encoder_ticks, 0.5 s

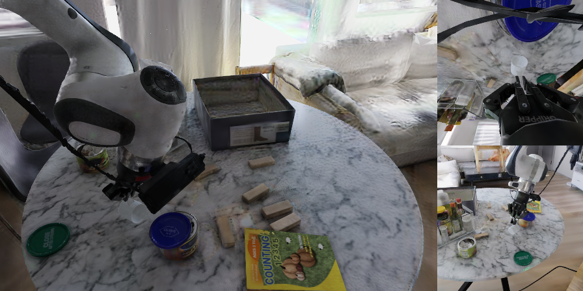R joints -7 19 -11 -127 41 131 -140, 505 -70 87, 2 45 -89, -100 0 -2, 14. Camera 226 -512 566, 67 47 -58, 58 -81 1
1973,2259,1926,601,2518,3536,458,14

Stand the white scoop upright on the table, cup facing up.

2165,2142,1877,448,2110,3783,864,0
